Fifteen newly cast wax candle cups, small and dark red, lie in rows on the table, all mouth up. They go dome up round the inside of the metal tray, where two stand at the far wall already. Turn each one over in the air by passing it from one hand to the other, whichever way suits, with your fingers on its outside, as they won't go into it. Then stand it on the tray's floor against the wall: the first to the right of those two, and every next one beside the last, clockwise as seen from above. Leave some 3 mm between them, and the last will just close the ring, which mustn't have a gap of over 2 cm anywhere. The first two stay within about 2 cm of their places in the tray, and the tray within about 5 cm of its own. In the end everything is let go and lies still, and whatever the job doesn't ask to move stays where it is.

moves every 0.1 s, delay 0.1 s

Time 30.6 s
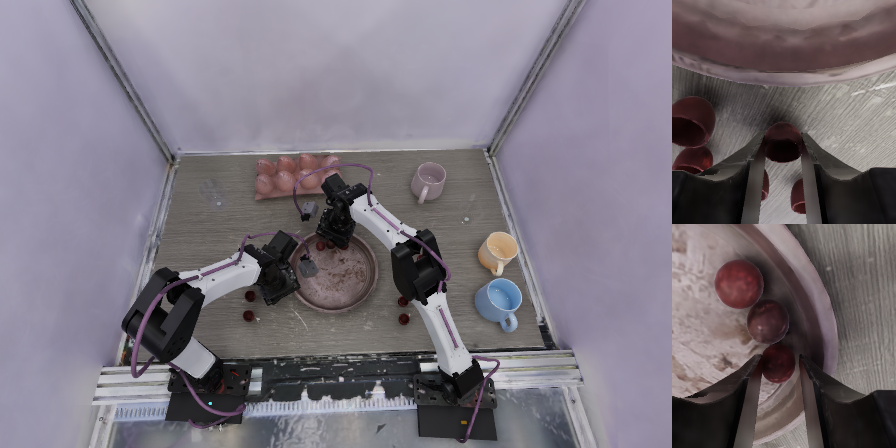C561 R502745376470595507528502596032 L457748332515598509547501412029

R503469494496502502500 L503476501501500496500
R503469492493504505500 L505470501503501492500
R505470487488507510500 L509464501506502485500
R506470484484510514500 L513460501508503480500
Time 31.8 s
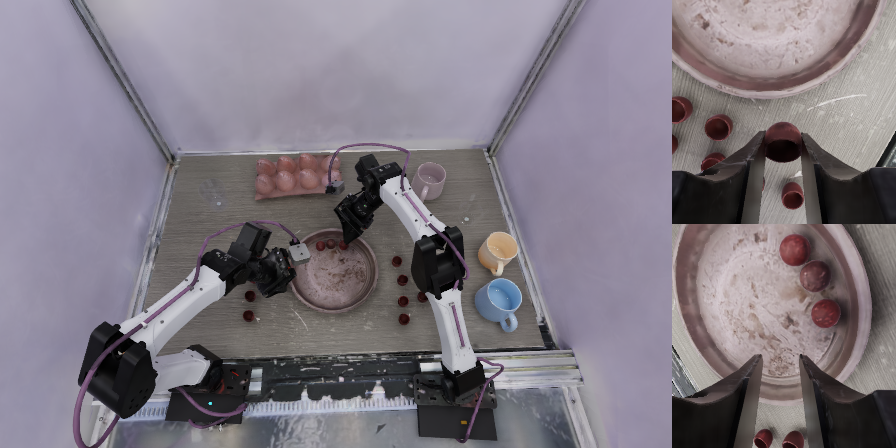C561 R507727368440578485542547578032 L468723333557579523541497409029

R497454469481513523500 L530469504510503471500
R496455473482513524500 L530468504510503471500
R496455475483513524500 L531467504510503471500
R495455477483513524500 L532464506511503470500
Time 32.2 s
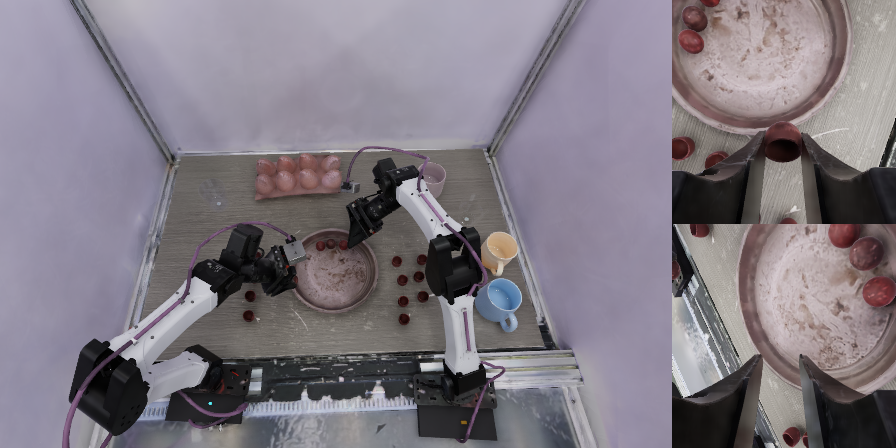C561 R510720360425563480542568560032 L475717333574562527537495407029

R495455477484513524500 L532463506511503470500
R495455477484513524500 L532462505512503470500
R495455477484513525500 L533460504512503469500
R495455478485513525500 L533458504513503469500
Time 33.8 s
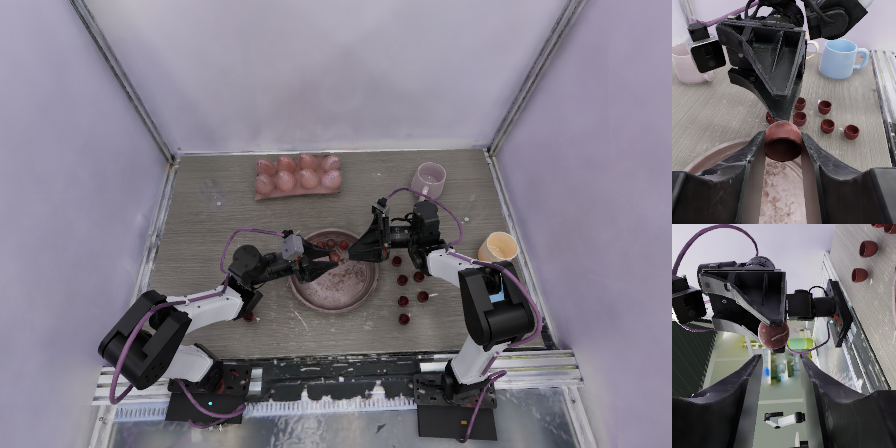C561 R507700344400504499504600500032 L501697339596490526526498403029

R493491496500502504500 L498487496503498492500
R494495498 L497488496503498493500
R494498498 L497492496502498495500
R494500497 L497495497501498496500
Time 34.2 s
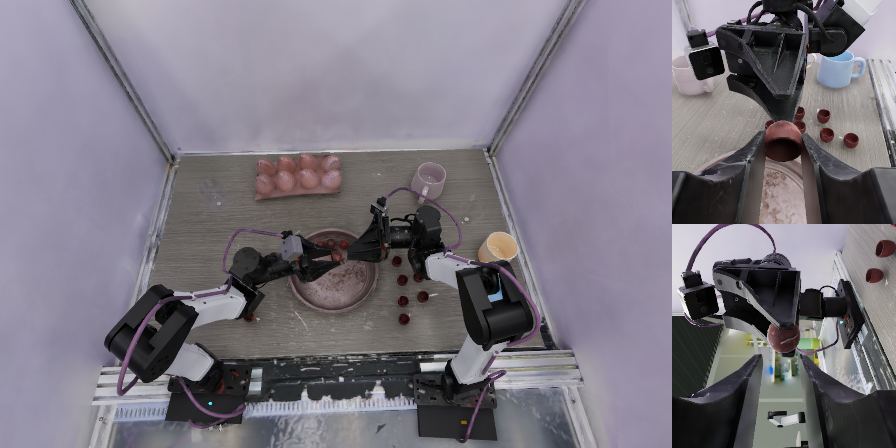C561 R507697343400501499501600501032 L501695339596485525525500403029

R495500498 L497497498500498497500
R497500500 L498496500501498497500
L499496500
L500497501
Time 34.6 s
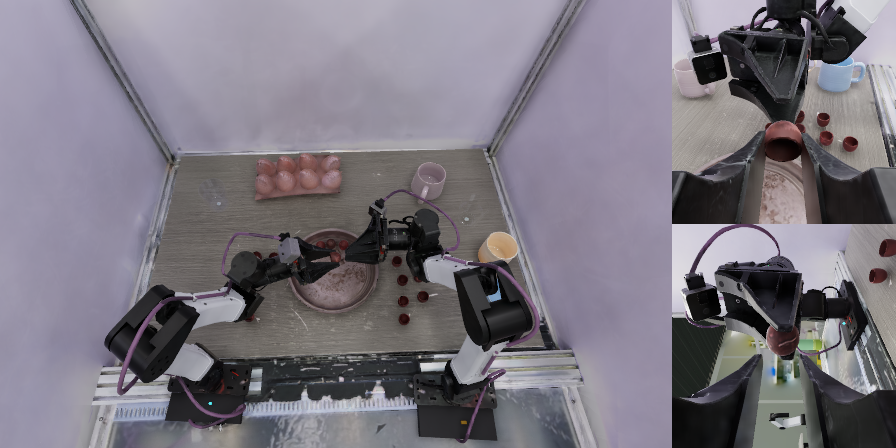C561 R505697342400500500500600500032 L501694339595483526526500404029

hold
hold
L500502500
L500502500
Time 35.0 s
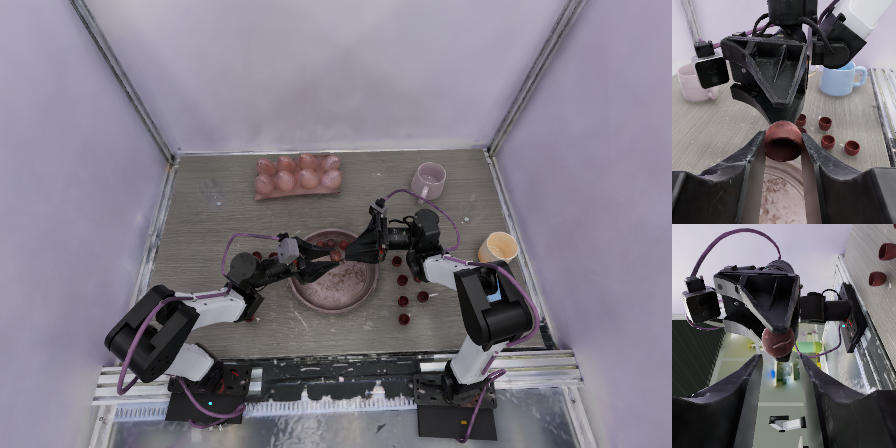C561 R505697343400500500500600500032 L501693339595481527527500404029

hold
hold
hold
hold
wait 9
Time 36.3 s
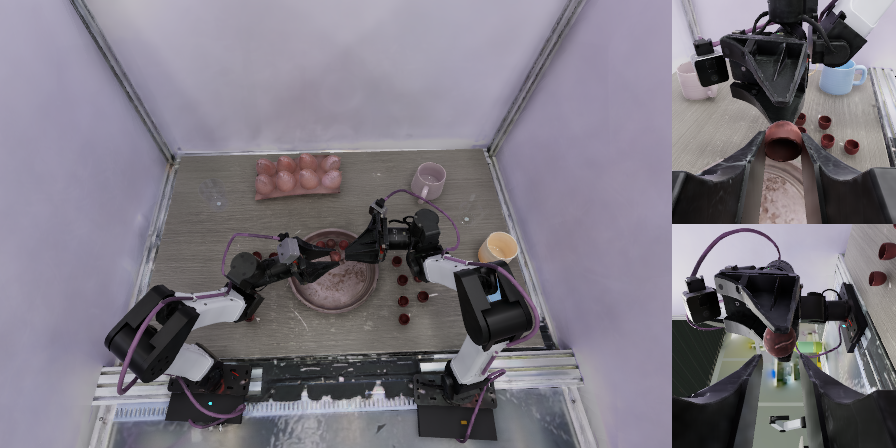C561 R505697343400500500500600499032 L501694339595482527527500404029

hold
R495500498501499500516
R491500496501499500516
R489500495502499500512
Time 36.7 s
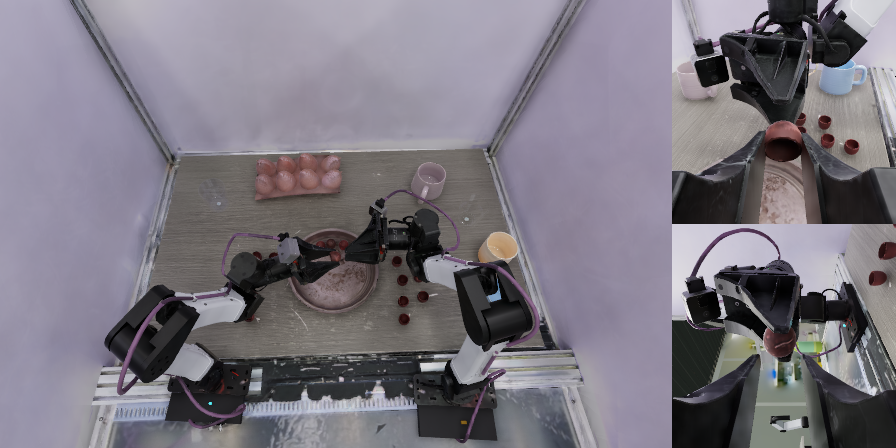C561 R505697342400500500500600499042 L501694339595482527527500404029

R491500497
R492500499
R492500501
R490500500
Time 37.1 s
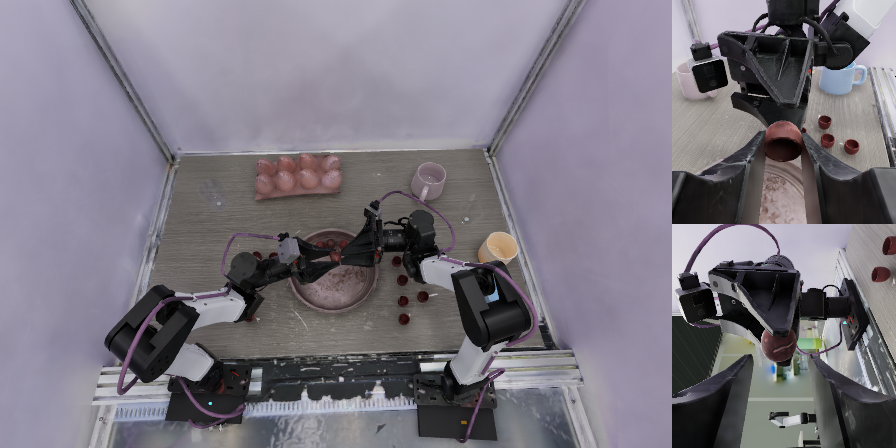C561 R502697340400500498500600500048 L501694339595482527527500404029

R489500499
R491499500
R495499502
R497500503
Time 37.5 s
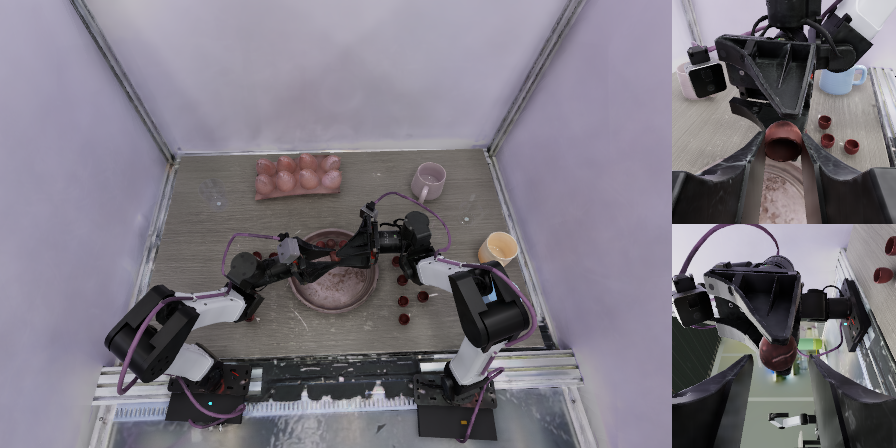C561 R500697339400500498500600500048 L501694339595482527527500404029

R498499503
R499499503
R499499502
R499499502
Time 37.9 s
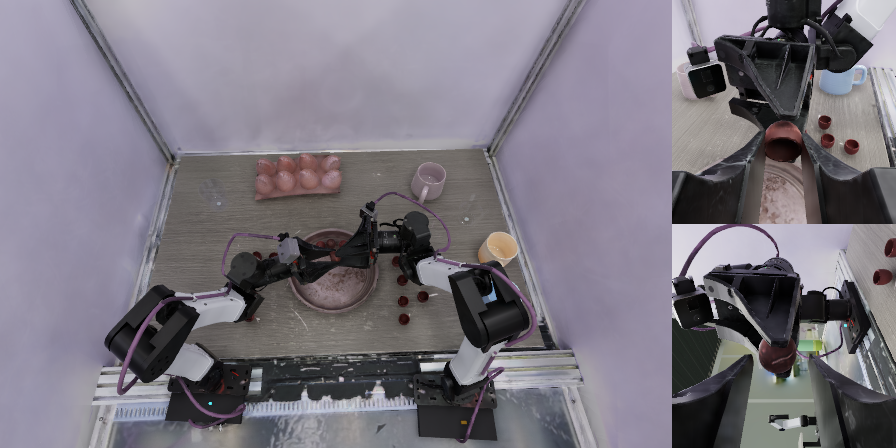C561 R499697340400500498500600500048 L501694339595482527527500404029

hold
hold
hold
R499499500500500501475
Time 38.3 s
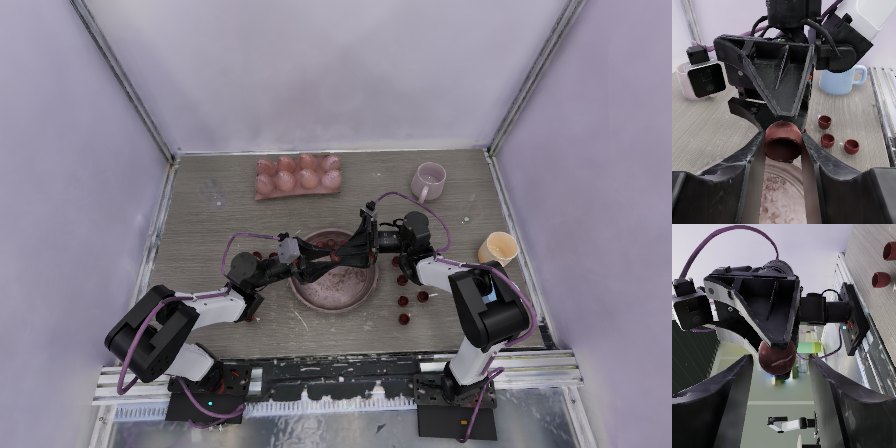C561 R499697340400500499500600500048 L501694339595482527527500404029

R499499500500500501475
R500499500500500501481
R500499500500500501495
R500499500500500501495
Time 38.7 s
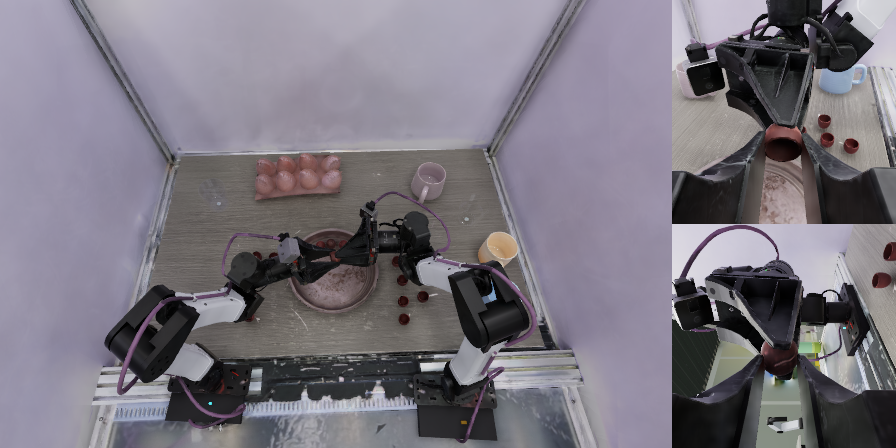C561 R499697340400500499500600501028 L501694339595483527527499404029

R500500500500500500495
R500500500500500500505
hold
hold
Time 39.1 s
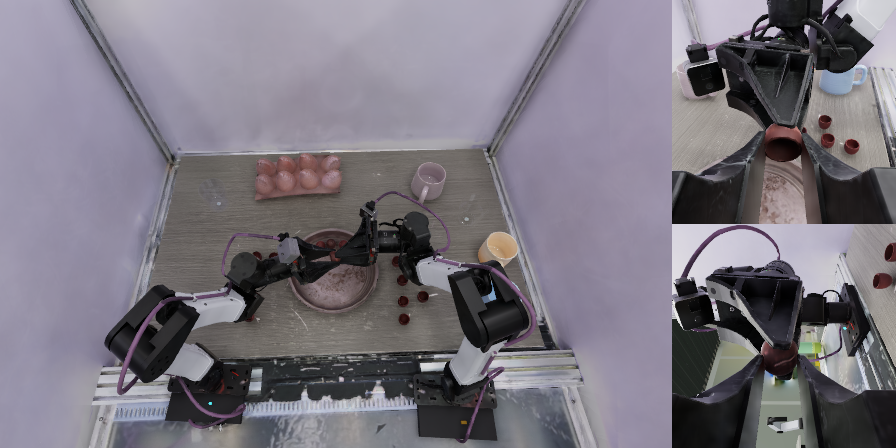C561 R499697340400500499500600501028 L501694339595482527527499404029

hold
R501500500 L499499500500500500521
R502500500 L498499500500500500521
R507501502501499497500 L492500499498499502517
R512502504503498495500 L487502497496498505500
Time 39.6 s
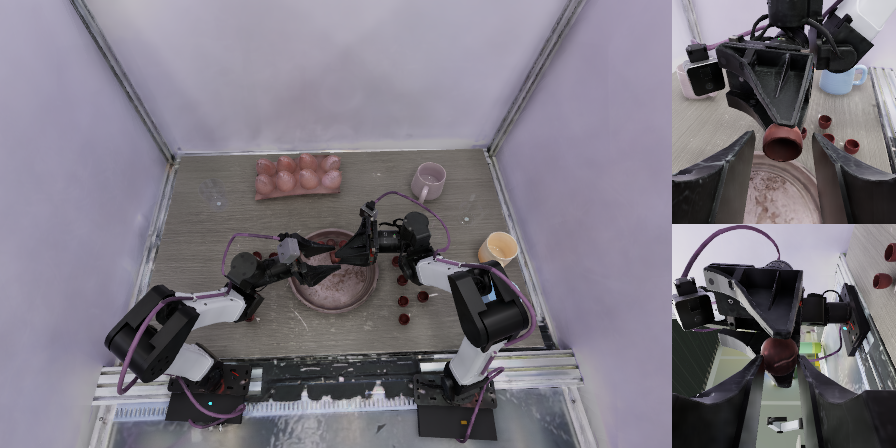C561 R499697340400500499500600501028 L501694339595482527527499404049

R518506509506496488500 L478506498491495510500
R522505513511494484500 L471511499487492515500
R524506515515493480500 L468521502483490520500
R524513510515491478500 L468533504479489524500
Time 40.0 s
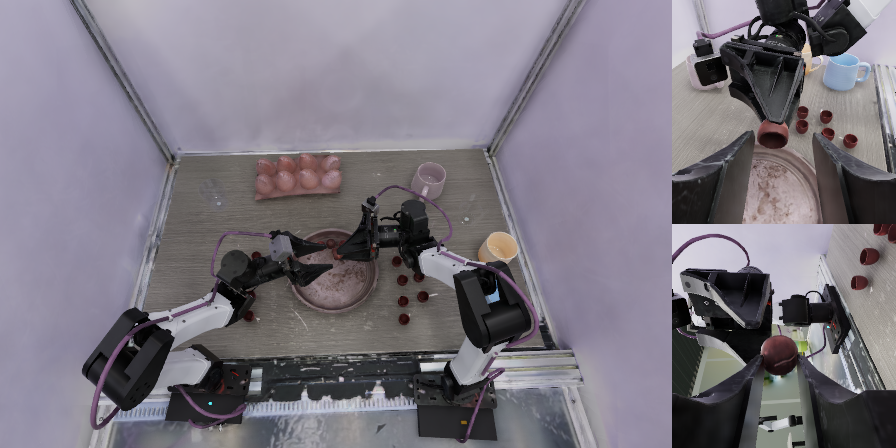C561 R501699345400509499509599506028 L495691338594488532532497405049

R523522507513489474500 L470541508477488526500
R524528509513489472500 L471539511477487526500
R523536512512489469500 L470536510478487525500
R524541511511490467500 L469534509479487524500
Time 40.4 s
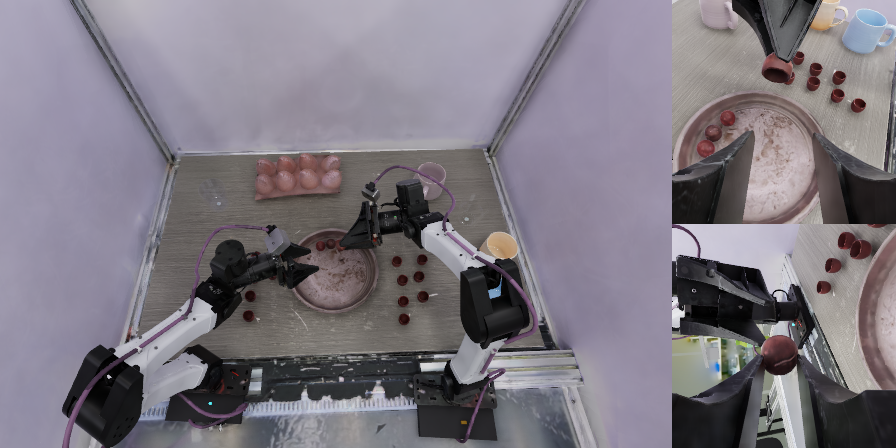C561 R503701351403525497524594523028 L486699340589514542544487411049

R523540507510490468500 L468531508480488524500
R522536503509490470500 L468529508481488524500
R518531501509490472500 L469529508482488524500
R514527504509490474500 L469531508481488524500
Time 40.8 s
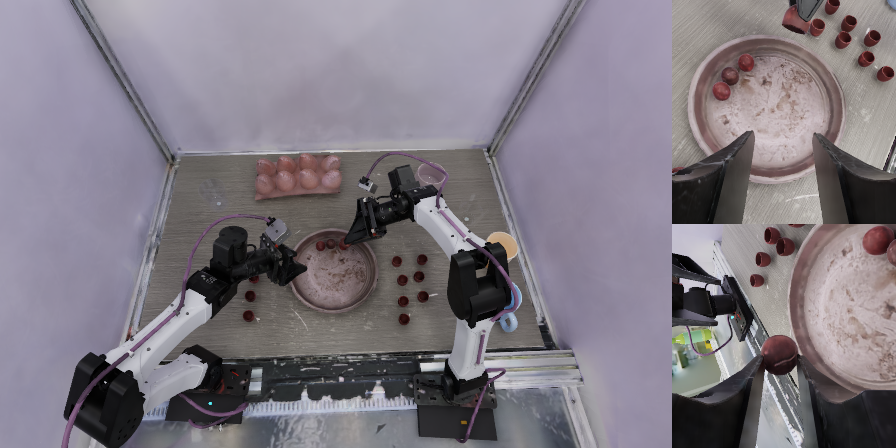C561 R508712358415553497548580537028 L478706343578540547558481421049

R510525505510490475500 L469533507481488524500
R509525507510490475500 L469530507481488523500
R510526508510491475500 L469528508483488523500
R510525510510492475500 L470526507483488522500
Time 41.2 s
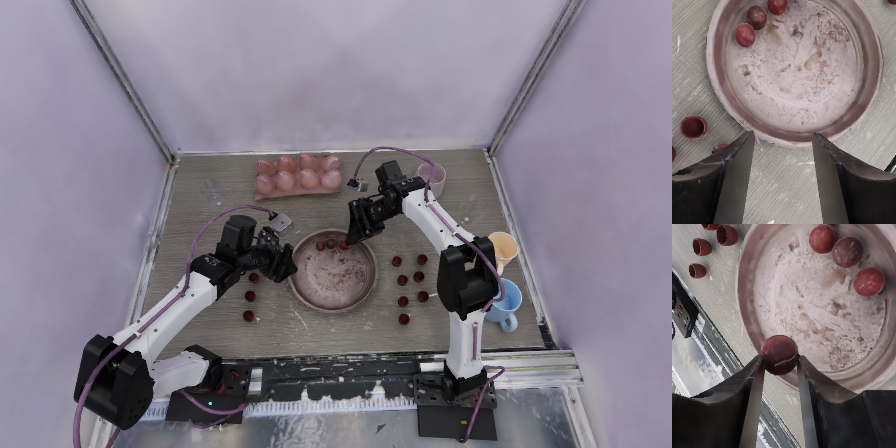C561 R509720362430571498561561551028 L470716345562564545571480432049

R510525510510492475500 L470526507483488523500
R510525511511492475500 L471526507483488522500
R510524510511492476500 L473526507483488522500
R510522509510493478500 L475524505484488520500
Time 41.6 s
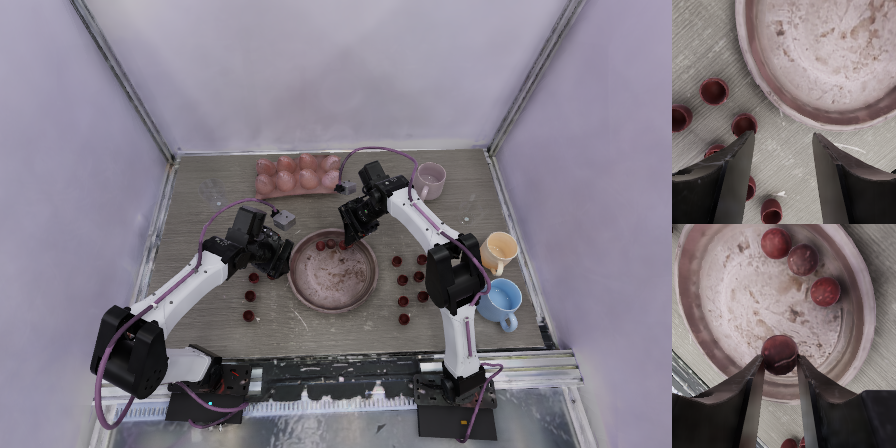C561 R509728367448585504568539562028 L463725348542582538581485443049

R510516508508494482500 L479517503488490516500
R509512509509495484500 L483513501489491514500
R507509509509495486500 L486509501490491513500
R506507509508495487500 L489508502490491512500
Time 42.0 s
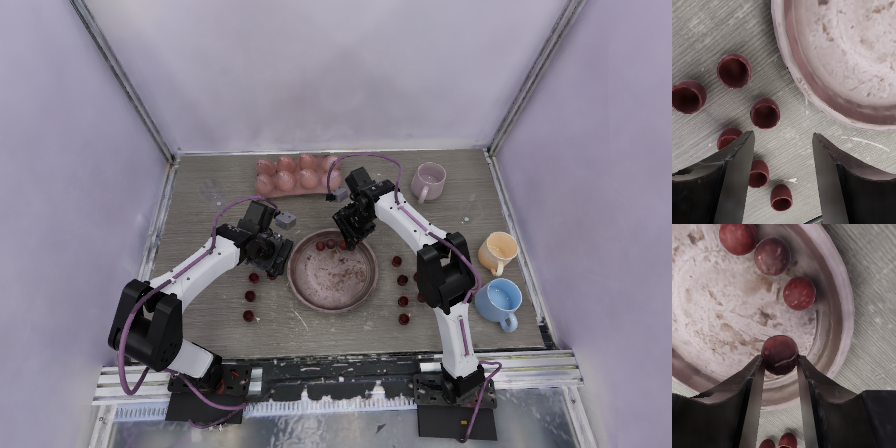C561 R511734368464593509570521568028 L458732349526592530587491451049

R504508506507495488500 L490508500491492511500
R505509505505495489500 L491507498492493510500
R505507505505496490500 L492506497492493509500
R505506504505496491500 L495505498492494509500
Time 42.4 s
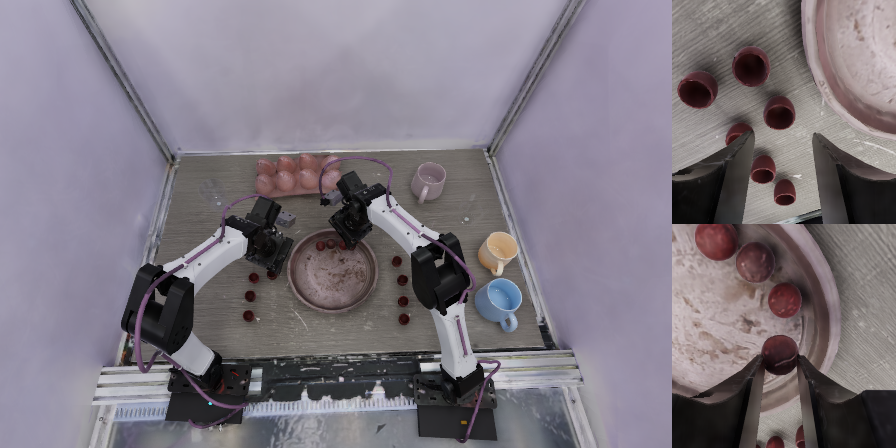C561 R511737370474595515569508572028 L455735350515596524591496458049

R505506503505496491500 L496505497493494509500
R504505501503497493500 L497502496494496507500
R505505498500497495500 L498500495496497505500
R506505496498498497500 L498497496497498503500
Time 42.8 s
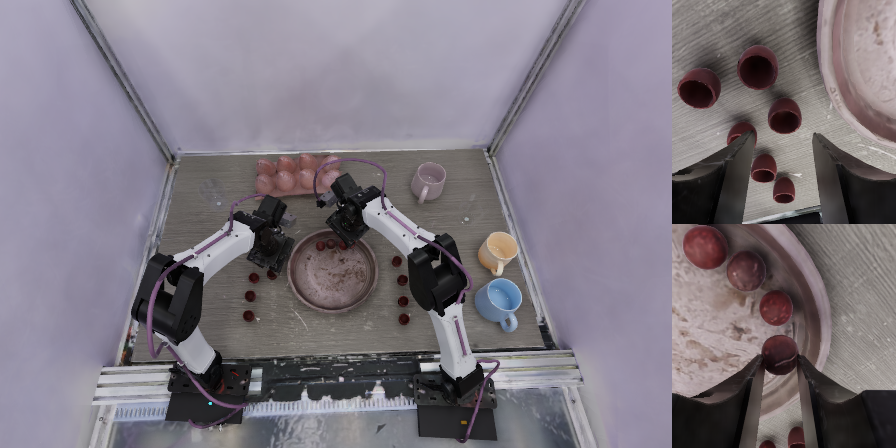C561 R510737371479596520568500573028 L454737350508598519592500461049

R506505496498498497500 L499496497498498502500
R506505496497498498500 L500496497
R506505496497498498500 L500496498
R505505495497498498500 L500497498
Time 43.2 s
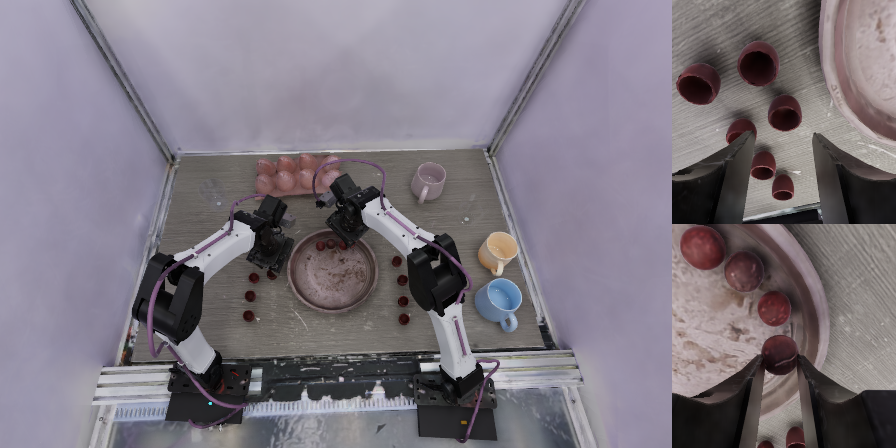C561 R511738372480596521568498574028 L454737350507598518593500462049

R505503495497499498500 L499499498
R504501496 L499500497
R504501496 L499501498
R502500497
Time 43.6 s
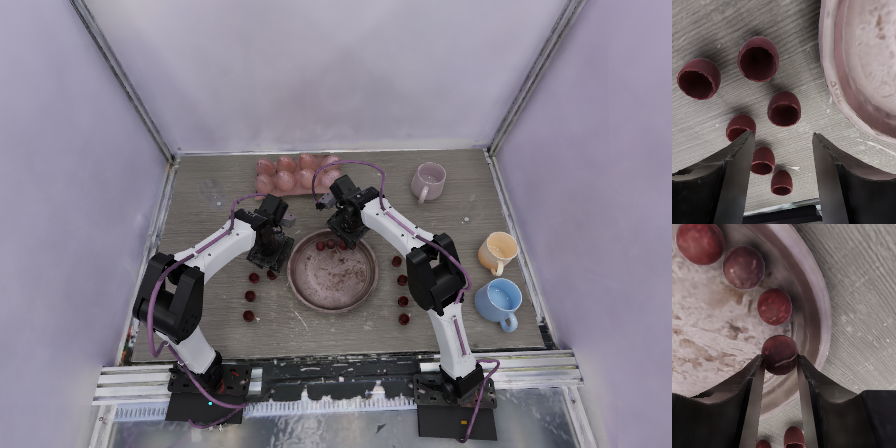C561 R511739371481596519566498575028 L454736349506598517593501463049

hold
hold
R499498501
R499498502
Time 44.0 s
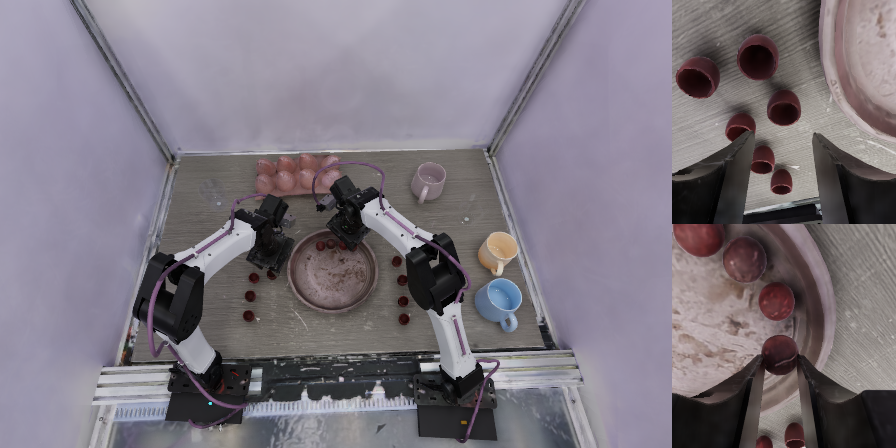C561 R512739370482597517566499575028 L454737349506598517593501463049

R499498502
R499498502
R499498502
R499498502
R499498502
R499498502
R499498502
R499498502
R499498502
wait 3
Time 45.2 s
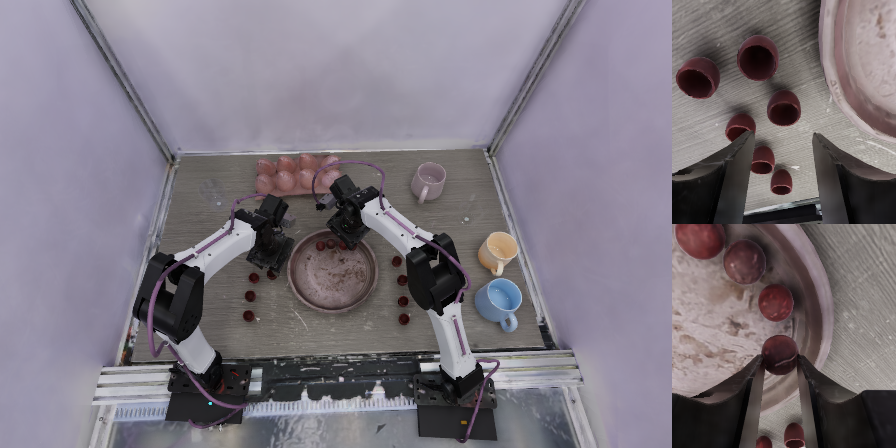C561 R512739370481597518566499575028 L454736349506598517593501463049

hold
R501502500 L500502500
R502504500500501501500 L500504500
R503505501 L501506500
R504507501 L501507499
R505512501 L500512498
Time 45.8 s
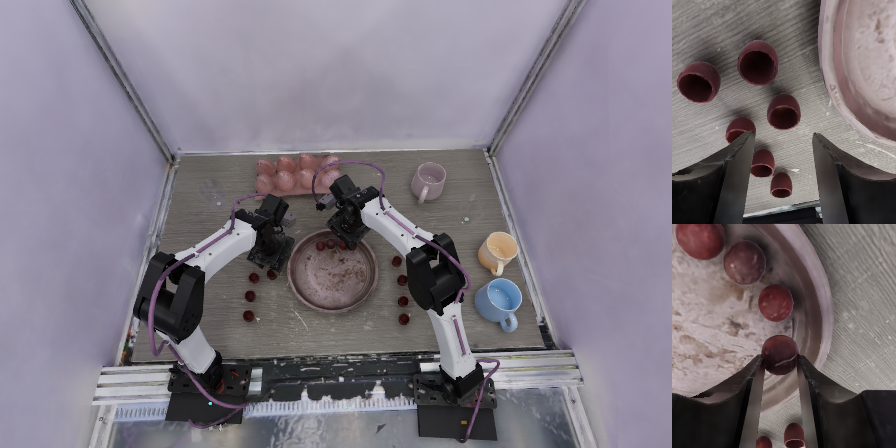C561 R512739370481597518566499575028 L455737350506598518593501463049

R505516500 L499516497
R505519499 L499518495
R504516499 L498517494
R503515501 L498515495
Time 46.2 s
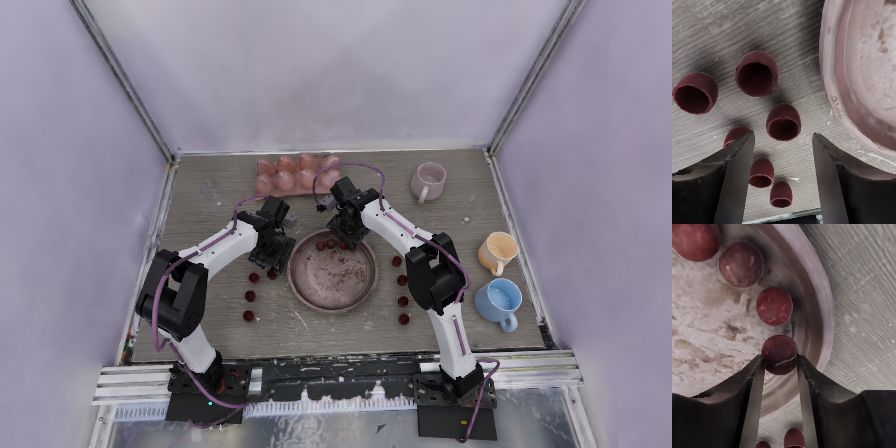C561 R512741370481596518566499575028 L455740350507598518593501463049

R503515500 L499513495
R504517499 L498513495
R505518498 L498514494
R505518498 L498515494
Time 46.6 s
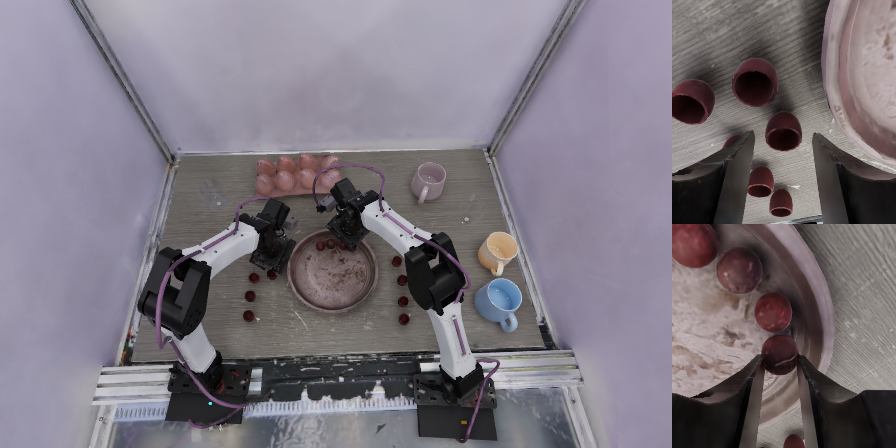C561 R512742371481596519566498575028 L455742351507598519593501463049

R504516499 L498512494
R504513499 L498509493
R504511499 L498506493
R505510498 L497506493
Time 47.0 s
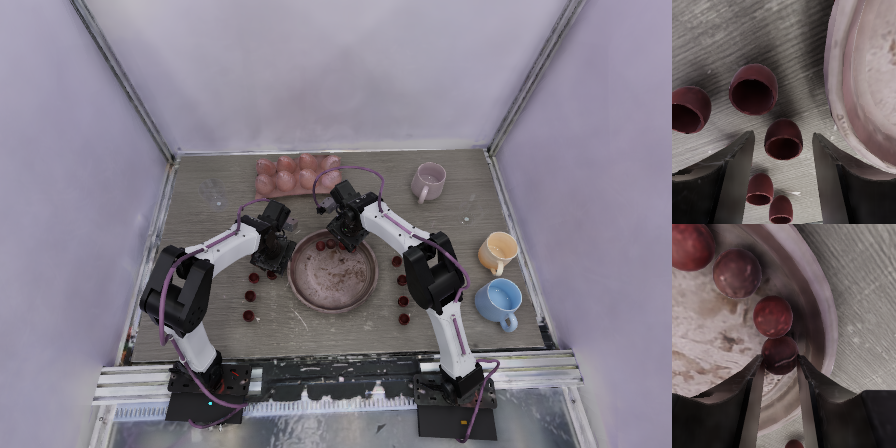C561 R511744371481596519566498575028 L455744351507598519593501463049

R505510498 L497506492
R505510498 L497505492
R504508498 L498504493
R502504499 L499501496
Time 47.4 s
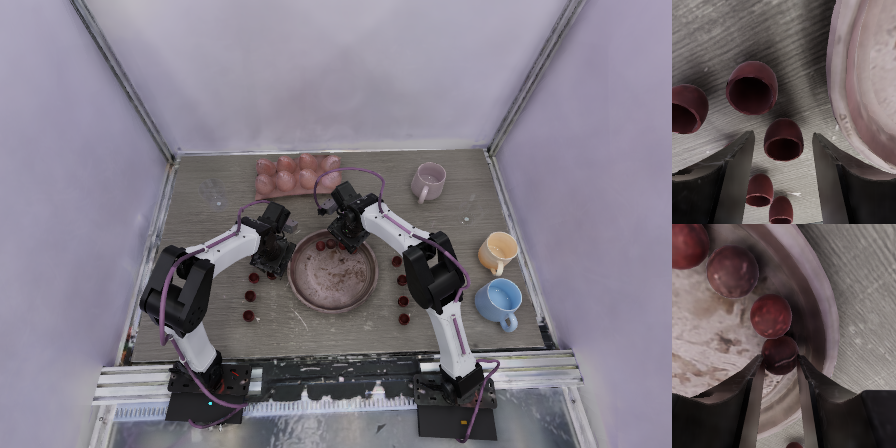C561 R512746371481596519567499574028 L455746350506598518593501463049

hold
hold
hold
hold
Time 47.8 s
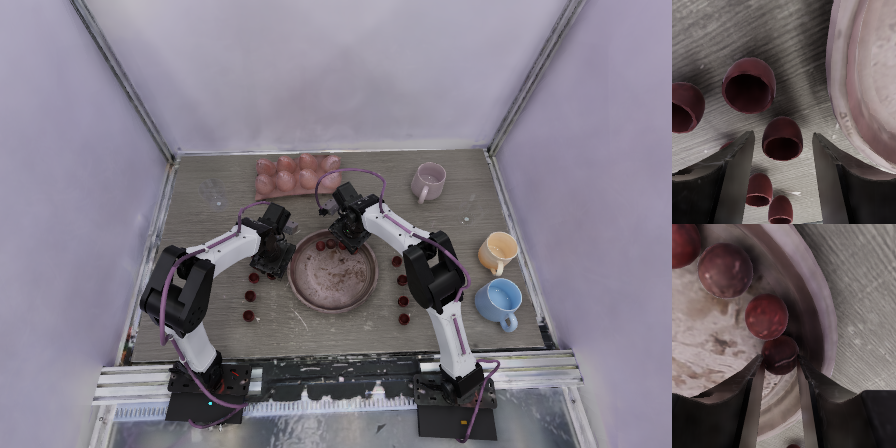C561 R513746371481596519567499574028 L454746349506598517593501463049

R499500499500500501514 L500499500500500500474
R499500499500500501505 L500499500500500500474
L500499500500500500482
R500498500500500500494 L500499500500500500495
